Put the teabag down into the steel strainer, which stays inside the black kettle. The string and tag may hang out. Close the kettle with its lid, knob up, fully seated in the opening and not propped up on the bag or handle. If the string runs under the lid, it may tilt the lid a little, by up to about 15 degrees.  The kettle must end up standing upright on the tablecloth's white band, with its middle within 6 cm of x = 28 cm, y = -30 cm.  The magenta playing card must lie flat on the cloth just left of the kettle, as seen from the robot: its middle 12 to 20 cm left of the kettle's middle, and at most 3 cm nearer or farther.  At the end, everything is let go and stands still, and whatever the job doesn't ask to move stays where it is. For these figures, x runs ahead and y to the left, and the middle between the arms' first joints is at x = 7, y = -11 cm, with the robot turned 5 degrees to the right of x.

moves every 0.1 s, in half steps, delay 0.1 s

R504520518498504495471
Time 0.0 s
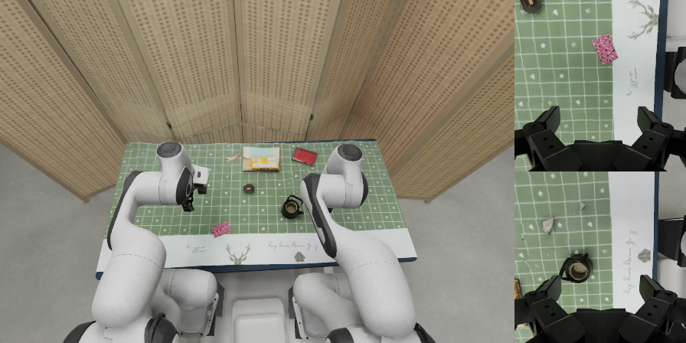C560 R563737354500600501498501400085e561655235 L437741354500600499500499400085e436655238

R509540534496506491471
R515564553496510486472
R520584565494512481486
R525594572493514480500
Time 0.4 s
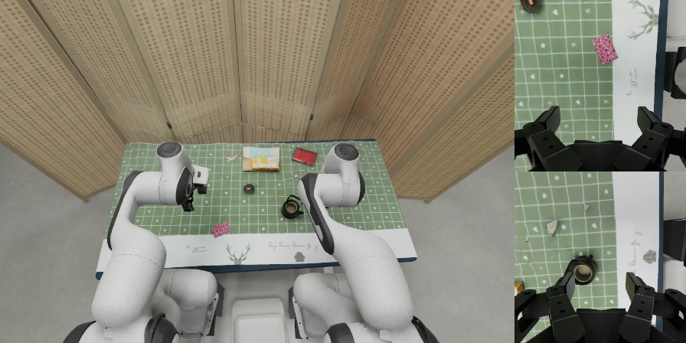C560 R563740358503600503496503400056e560654238 L437741354500600499500499400085e436655238

R521576554492512485500
R523572555492512485500
R524568561493512483500
R527572569494514481500
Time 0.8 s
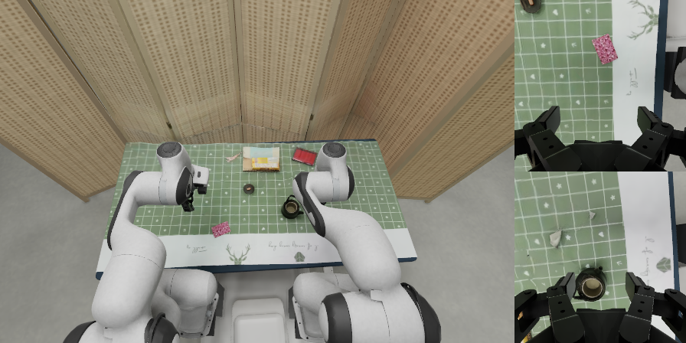C560 R565751365510600500490501400056e559649252 L437741354500600499500499400085e436655238

R521562559495510484500
R519568562494510486500
R520572565495512484500
R522578573496514482500
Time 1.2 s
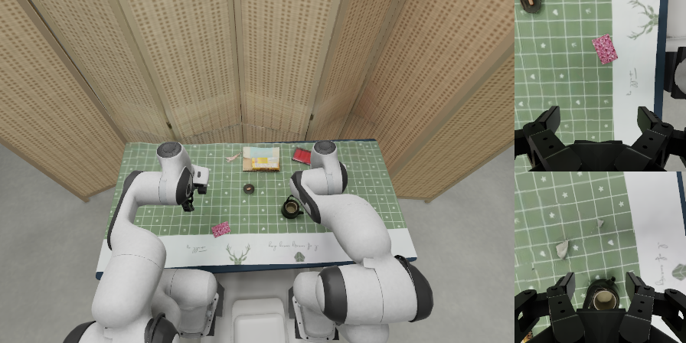C560 R567759372517598498486501401056e559647265 L437741354500600499500499400085e436655238

R517568561496512486500
R518572564493510487500
R519576567494512486500
R522580573495512484500
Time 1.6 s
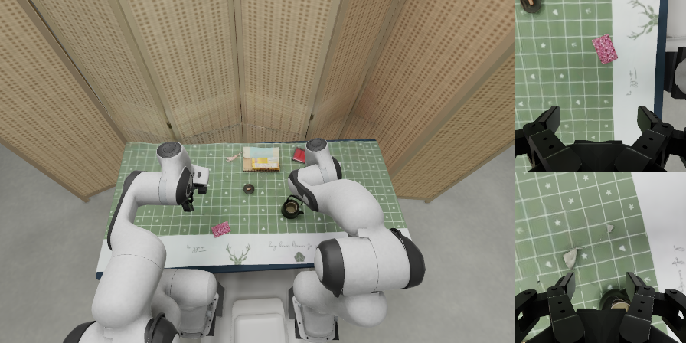C560 R569768380524597496480501402056e559647279 L437741354500600499500499400085e436655238

R516570563496510486500
R515576565495510488500
R517578566496512486500
R517580566496512486500
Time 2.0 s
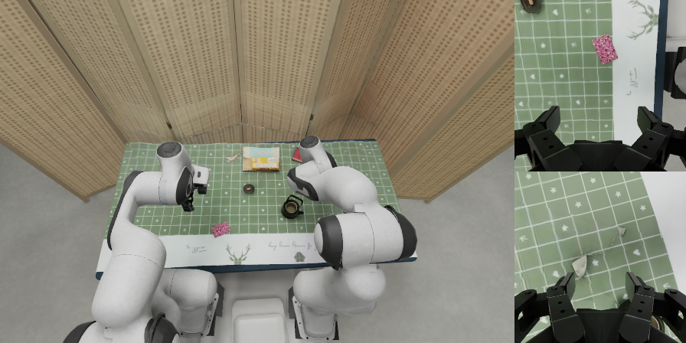C560 R571777387531595492476500403056e561650294 L437741354500600499500499400085e436655238

R514568555495510488500
R509566546495508488500
R510558537495508488500
R507552529495508488500
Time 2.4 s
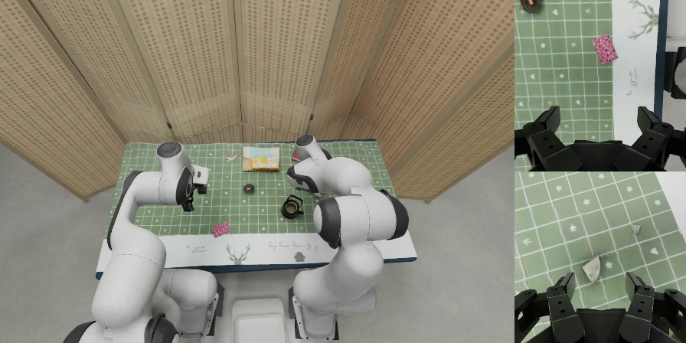C560 R573786394534593490471500404056e563655306 L437741354500600499500499400085e436655238

R507544522495506488500
R506538519497506489500
R508528515496504491500
R508526511498504492500
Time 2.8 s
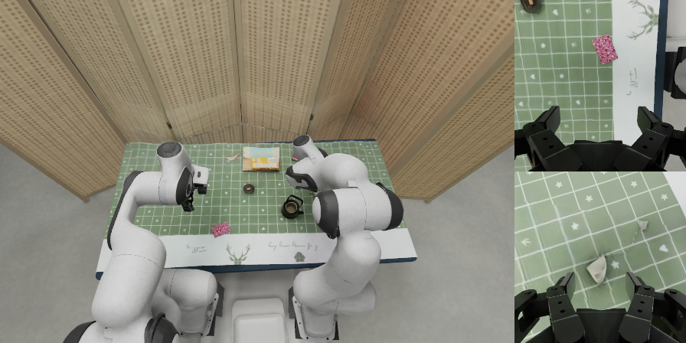C560 R573791397537592488469500405056e563658312 L437741354500600499500499400085e436655238

R509526509498504492500
R508528506498504492500
R506530506496504491500
R505530507496504491500
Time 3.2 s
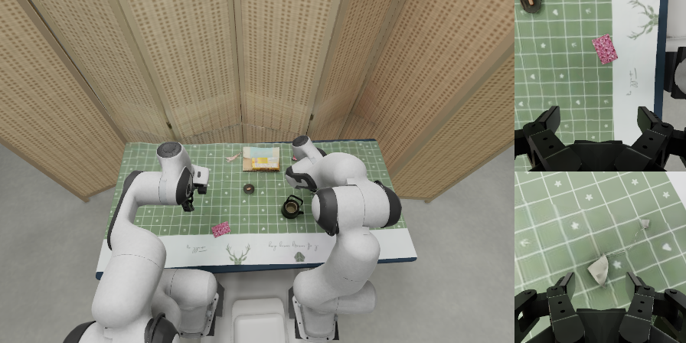C560 R573793397538592487468500405056e563659314 L437741354500600499500499400085e436655238

R505524507498502492500
R507520508498502492500
R508514506499502493500
R508512506499502493500
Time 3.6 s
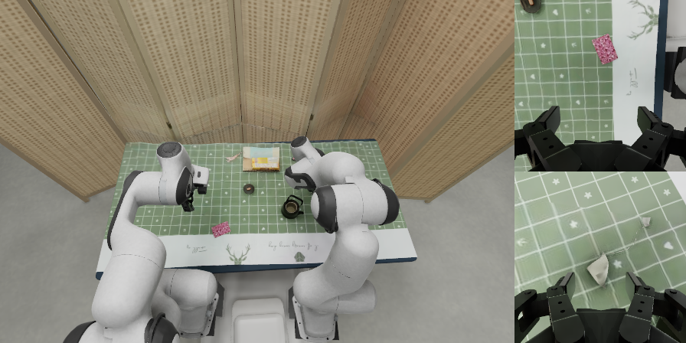C560 R573795398538591486467500406056e563660316 L437741354500600499500499400085e436655238

R506510506498500495500
R506510506498500495500
R504510505
R503510504
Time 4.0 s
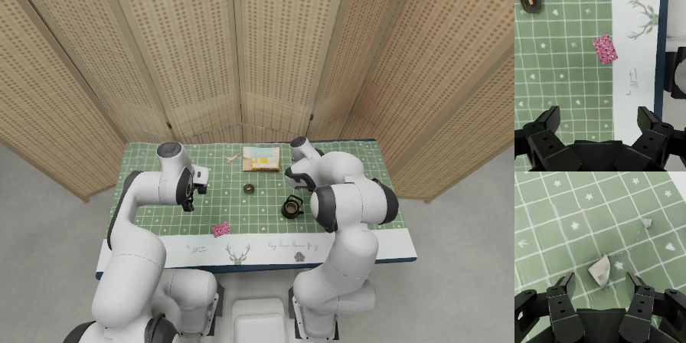C560 R574795398540591486467500406056e563661317 L437741354500600499500499400085e436655238

R502506501
hold
hold
R501496498
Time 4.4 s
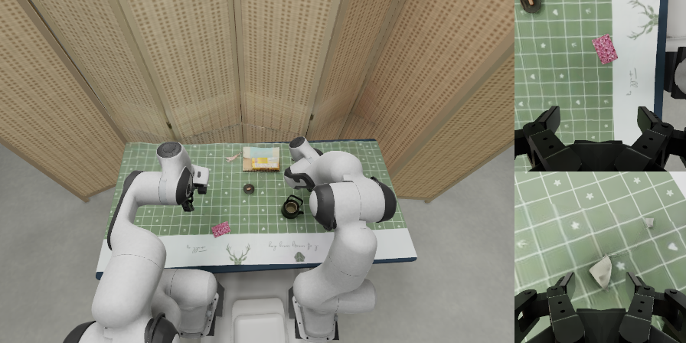C560 R574797398541590485467500406056e563662318 L437741354500600499500499400085e436655238

R501496498
R501496498
R501496498
R501496498
R501496498
R501496498
R501496498
R501496498
R501496498
R501496498
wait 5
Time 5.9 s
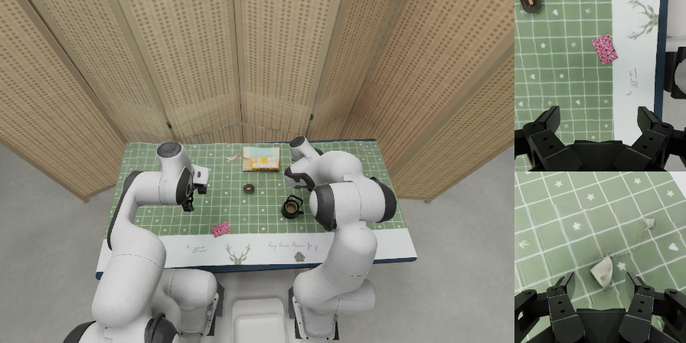C560 R574796399541590486466500406056e563662318 L437741354500600499500499400085e436655238

R500502496
R500502496
R509524491
R519544485500502500500
R519566485
R515584492
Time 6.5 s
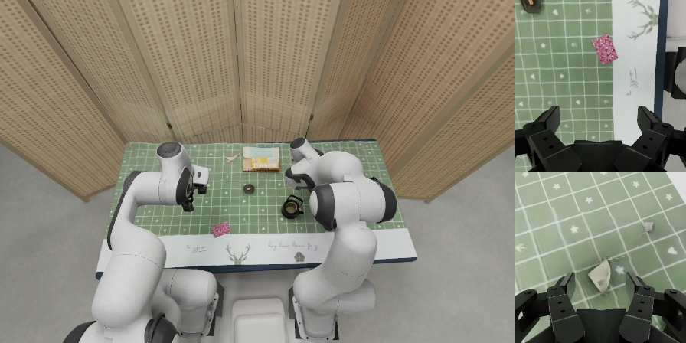C560 R576798397542590485467499406056e563662319 L437741354500600499500499400085e436655238

R504586500
R499580506
R494562511
R494546515
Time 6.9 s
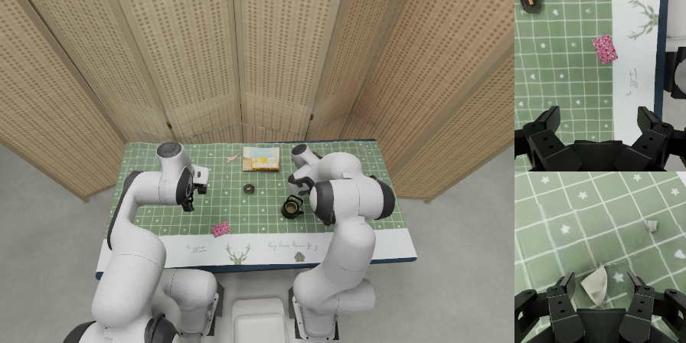C560 R578806394542589484466499406056e564665322 L437741354500600499500499400085e436655238

R494530520504502502460
R493522521504502502460
R495520522504502502460
R493520521504502502460
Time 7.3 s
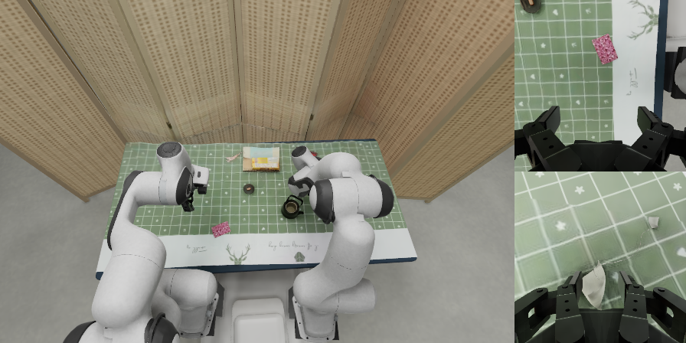C560 R578809394541590484466498406033e564666324 L437741354500600499500499400085e436655238

R494520520504502502474
R494522520504502502485
R495522518504502502490
R495520513502502501492
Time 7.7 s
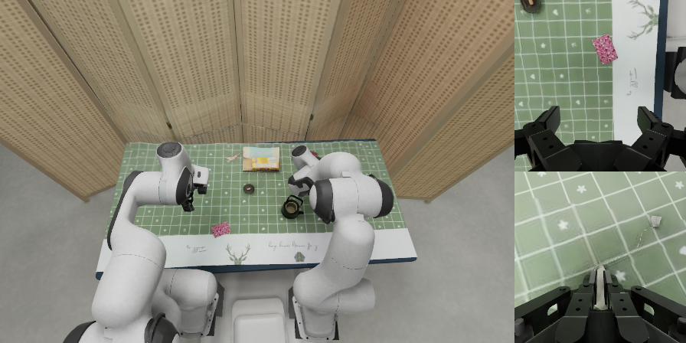C560 R578809395541590484466499406007e564666324 L437741354500600499500499400085e436655238

R494520511502502501494
R496518507502500501494
R494518506502500501495
R495516504
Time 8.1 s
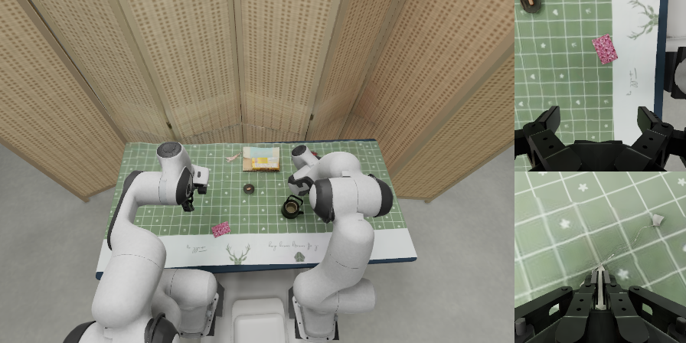C560 R578809396541590484465500406005e564667325 L437741354500600499500499400085e436655238

R495516504
R495516504
R495516504
R495492504502492505495
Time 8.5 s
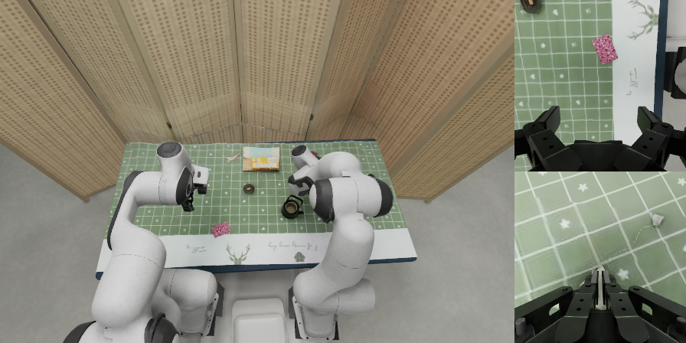C560 R578809396541590484465500406005e564667324 L437741354500600499500499400085e436655238

R495468504504484509495
R496428503505472516495
R499388497506464523495
R502352483504460527496
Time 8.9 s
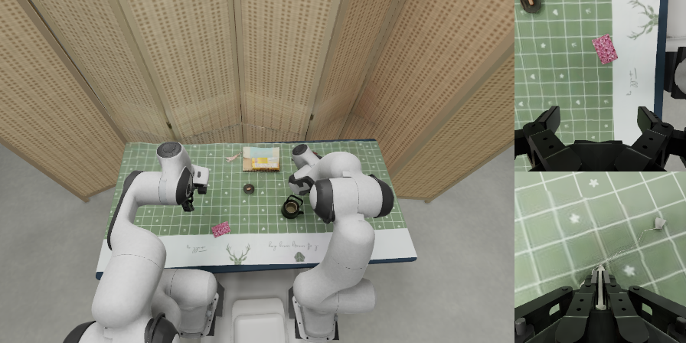C560 R577808398540591488470500405004e564666324 L437741354500600499500499400085e436655238

R502330471505458530496
R489334460505456530500
R477350454502456530500
R447392447500458530500
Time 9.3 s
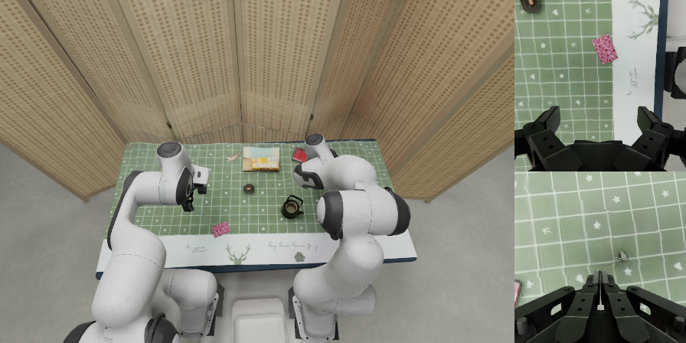C560 R578785401527596498493500400001e565656308 L437741354500600499500499400085e436655238

R423430441497458526500
R428464443496468520499
R419484443494470520499
R414492445494470520499
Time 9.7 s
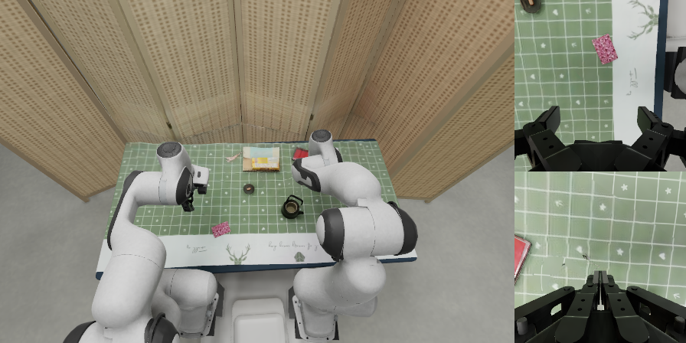C560 R569774398515599503512501401001e563651296 L437741354500600499500499400085e436655238

R410494447494470520499
R407492441494468520499
R406488434495466522499
R420486434494470520499
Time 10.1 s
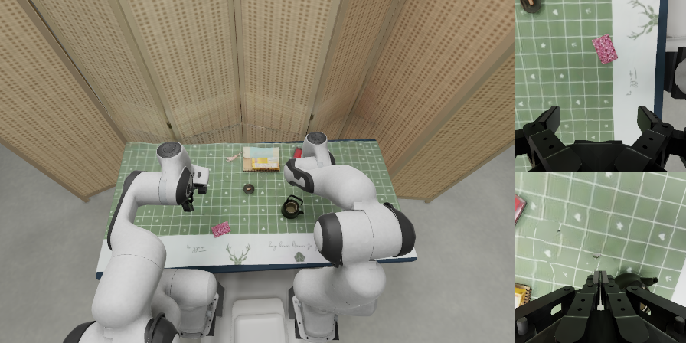C560 R556775394506600501526499403001e561650293 L437741354500600499500499400085e436655238

R436486416494468520499
R447486399492468519499
R460486397492470519499
R471496394491468518499
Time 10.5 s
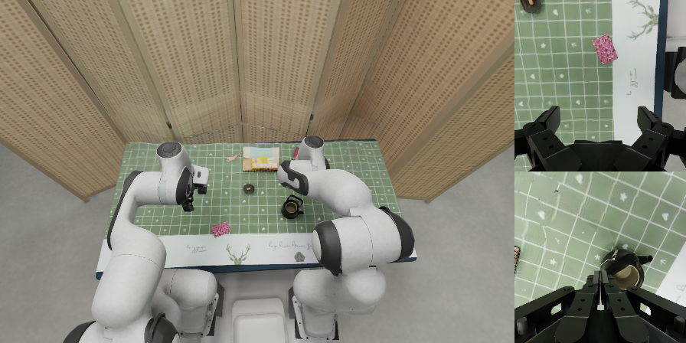C560 R547775387497600498540500409001e559649289 L437741354500600499500499400085e436655238

R477504399491470518499
R482510411491472516499
R488518430491476516499
R489522444492480514499
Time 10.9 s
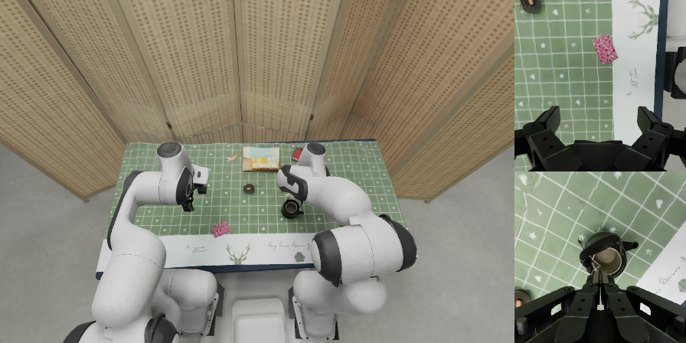C560 R544777378491599494552499414001e558648285 L437741354500600499500499400085e436655238

R491522457493484512499
R489522465493486512499
R488518471494490511499
R487520477494490511499
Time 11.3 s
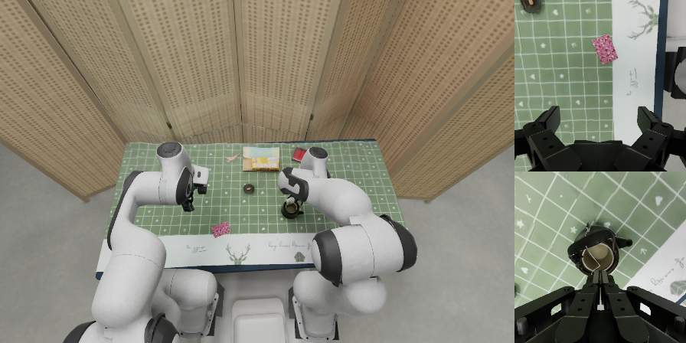C560 R544780373488599490559499419001e558648285 L437741354500600499500499400085e436655238

R486522479494492511499
R487522482496492512499
R488524484496492512499
R488518489497494510499
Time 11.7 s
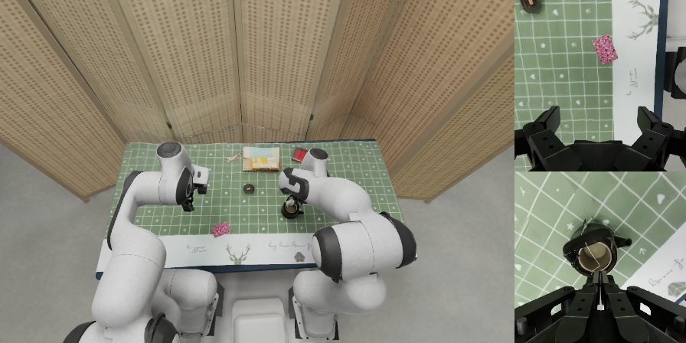C560 R544783372487598488562498421001e559648287 L437741354500600499500499400085e436655238

R487512491498496508499
R486508492501496507499
R485504494501496507499
R487502495501498507499
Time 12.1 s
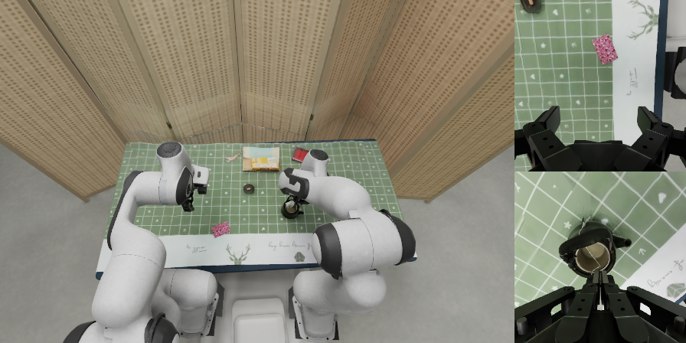C560 R544784371486598487563498422001e559649288 L437741354500600499500499400085e436655238

R488502493501498507499
R490502493
R495502493
R498502492
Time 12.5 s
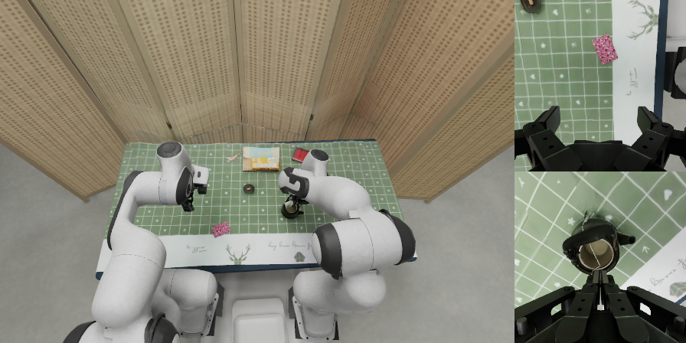C560 R543784371484598487564500423001e559649288 L437741354500600499500499400085e436655238

R499502493
R500502496
hold
hold
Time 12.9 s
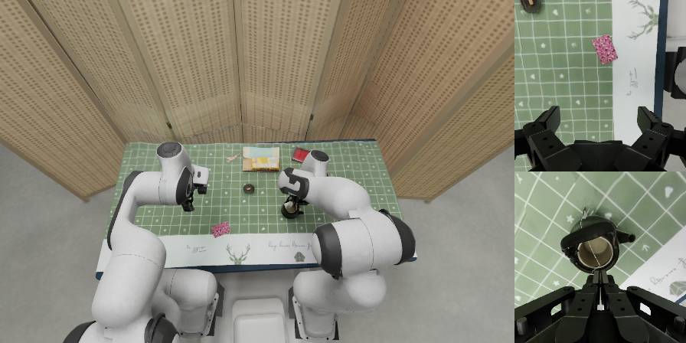C560 R542785370483598486564500423001e559649288 L437741354500600499500499400085e436655238

hold
hold
hold
hold
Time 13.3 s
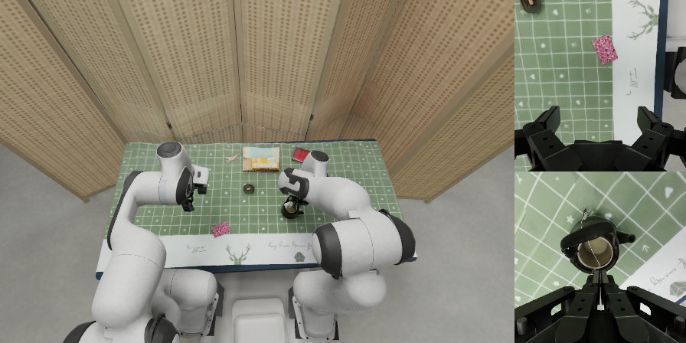C560 R543785370483598487564500423001e559649288 L437741354500600499500499400085e436655238

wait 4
R512500504500510500499
R522500510500520500499
R536504517498536499499
R548506521498548499499
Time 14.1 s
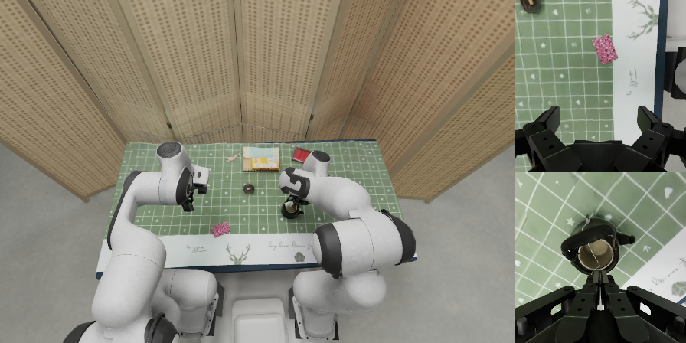C560 R544785371482598488560501420001e559649288 L437741354500600499500499400085e436655238

R542510516498554499499
R533514506498558499499
R519518494496558498499
R509518487496560498499
